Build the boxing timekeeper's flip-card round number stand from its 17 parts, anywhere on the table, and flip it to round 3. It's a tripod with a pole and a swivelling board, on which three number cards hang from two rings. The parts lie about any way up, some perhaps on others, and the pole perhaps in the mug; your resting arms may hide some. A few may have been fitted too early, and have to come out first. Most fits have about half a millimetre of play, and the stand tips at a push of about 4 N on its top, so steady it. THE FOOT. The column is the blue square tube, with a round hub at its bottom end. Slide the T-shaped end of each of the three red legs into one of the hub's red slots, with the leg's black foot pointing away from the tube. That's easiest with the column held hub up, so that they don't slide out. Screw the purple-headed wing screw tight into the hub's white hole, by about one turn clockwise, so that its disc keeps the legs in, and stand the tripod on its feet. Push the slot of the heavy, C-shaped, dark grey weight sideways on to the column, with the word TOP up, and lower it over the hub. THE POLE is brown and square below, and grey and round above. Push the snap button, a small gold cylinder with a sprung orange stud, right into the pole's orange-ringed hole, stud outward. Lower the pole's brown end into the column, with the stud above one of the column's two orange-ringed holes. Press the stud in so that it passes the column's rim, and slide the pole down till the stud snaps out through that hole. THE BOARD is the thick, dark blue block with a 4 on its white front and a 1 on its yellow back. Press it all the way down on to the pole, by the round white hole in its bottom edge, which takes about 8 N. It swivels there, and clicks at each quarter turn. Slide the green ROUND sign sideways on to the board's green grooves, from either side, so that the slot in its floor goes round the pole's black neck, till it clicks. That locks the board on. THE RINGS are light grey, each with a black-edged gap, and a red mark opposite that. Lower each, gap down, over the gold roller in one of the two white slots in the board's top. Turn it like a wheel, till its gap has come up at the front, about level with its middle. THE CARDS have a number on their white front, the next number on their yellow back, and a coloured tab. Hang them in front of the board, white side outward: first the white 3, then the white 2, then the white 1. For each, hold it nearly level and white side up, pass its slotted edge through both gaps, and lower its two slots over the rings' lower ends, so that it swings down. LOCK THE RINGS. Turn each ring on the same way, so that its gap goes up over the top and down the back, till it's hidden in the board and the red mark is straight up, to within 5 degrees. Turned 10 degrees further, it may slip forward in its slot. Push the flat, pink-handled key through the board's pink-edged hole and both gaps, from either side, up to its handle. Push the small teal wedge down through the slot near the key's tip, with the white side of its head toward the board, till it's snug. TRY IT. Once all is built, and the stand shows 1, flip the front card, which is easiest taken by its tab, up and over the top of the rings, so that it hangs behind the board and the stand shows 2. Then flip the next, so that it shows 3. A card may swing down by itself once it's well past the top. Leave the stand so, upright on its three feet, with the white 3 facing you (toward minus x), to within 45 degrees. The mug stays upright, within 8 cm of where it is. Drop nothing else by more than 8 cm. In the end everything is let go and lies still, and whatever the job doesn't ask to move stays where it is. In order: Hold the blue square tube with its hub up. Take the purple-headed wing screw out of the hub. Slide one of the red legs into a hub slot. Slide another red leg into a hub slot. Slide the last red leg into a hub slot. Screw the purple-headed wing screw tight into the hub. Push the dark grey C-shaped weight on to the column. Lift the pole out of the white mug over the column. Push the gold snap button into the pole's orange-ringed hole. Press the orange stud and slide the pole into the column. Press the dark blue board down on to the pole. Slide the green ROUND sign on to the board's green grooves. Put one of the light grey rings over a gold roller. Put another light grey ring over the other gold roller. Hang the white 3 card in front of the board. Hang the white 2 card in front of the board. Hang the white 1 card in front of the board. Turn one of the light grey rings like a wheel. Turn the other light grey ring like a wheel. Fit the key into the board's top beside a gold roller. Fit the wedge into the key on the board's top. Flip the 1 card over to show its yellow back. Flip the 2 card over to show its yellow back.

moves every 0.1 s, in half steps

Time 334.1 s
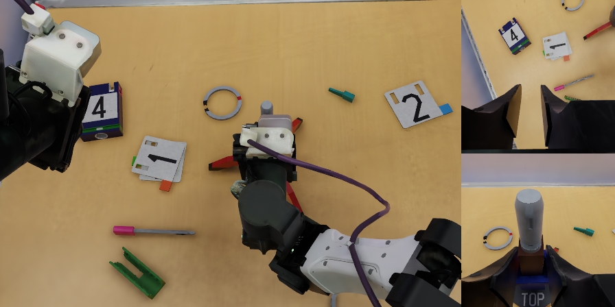C564 R496678348506500600600500494033 L437635328517565575588524459025

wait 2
R500496500
R500496500
R500496500
R500496500
R500496500
R500496500500502500476
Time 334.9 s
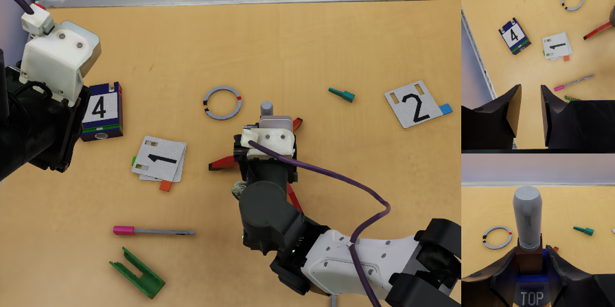C564 R496678348505500600600500495030 L437635328517565575588524459025

R500496500500502500476
R502496500500502500482
R504496500500502500488
R502498500500502500488
R502496500500502500488
R502496500
hold
R502498500
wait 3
R504504500498502498490
R504510498
R504516498498502494490
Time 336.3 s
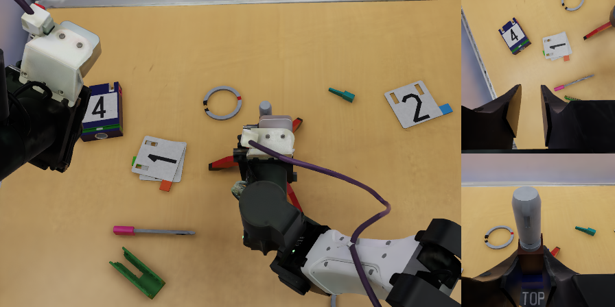C564 R496678348505500600600501495022 L437635328517565575588524459025

R504520498496502494490
R504514500498502496490
R502508500500502500490
R502508500
R502508500
R502508500
R502508500
R502508500
R502508500
R502508500
R502508500
R502508500
R502508500
R502508500
R500510500
R500510500
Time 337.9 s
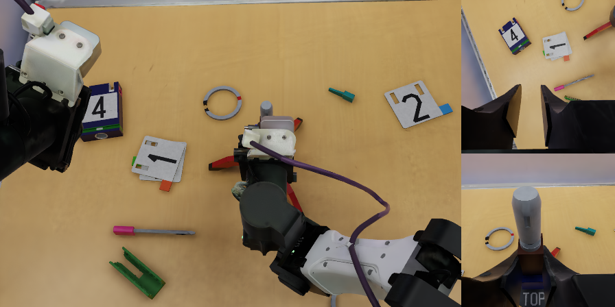C564 R496677348506499600600503494022 L437635328517565575588524459025

R500510500
R500510500
R500510500
R508538495491500485490
R513568491482500473490
R515568491482500473490
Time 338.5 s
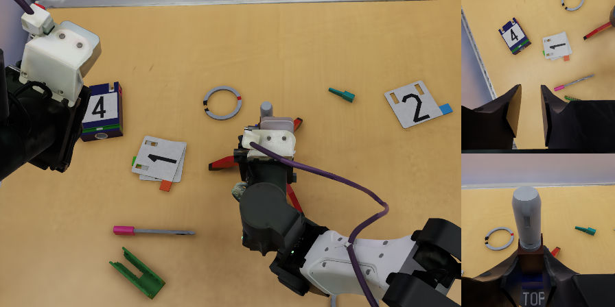C564 R496678348506499600600503494022 L437635328517565575588524459025

R521594487473500464490
R529622482467500454490
R529622482467500454490
R529618482467500454490
R529618482467500456490
R521590487476500466490
R515560491482500477490
R508532495491500487490
R502504500498498496490
R502506500
R502508500498498494490
R502508500496500494490
R502508500496498494490
R502508500496498494490
R502508500496498494490
R502508500496498494490
R502508500498498494490
R502508500498498494490
R502508500498500494490
R502508500
R502508500
R502508500
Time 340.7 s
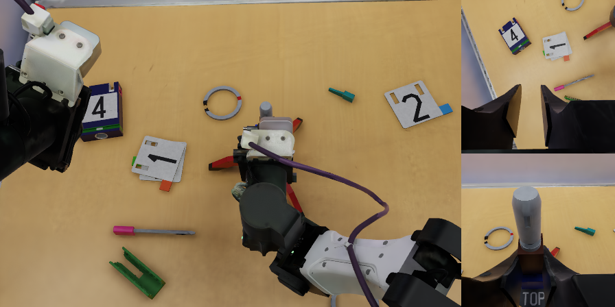C564 R496678348506499600600501494022 L437635328517565575588524459025

R502508500498500496514
R502508500498500498507
R502508500498500498505
R502506500
R502506500
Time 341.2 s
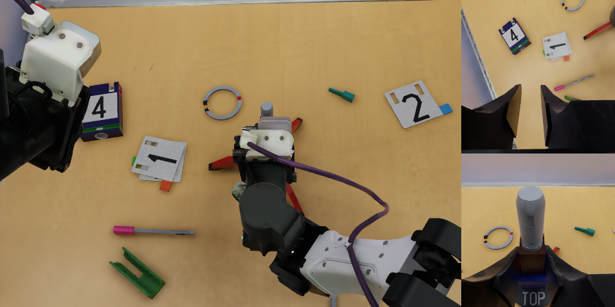C564 R496678348505499600600500495030 L437635328517565575588524459025

R504506500
R504506500
R502500500
R502496500498500502500
R502490500
R502484500500500504500
R502486500
R500486500
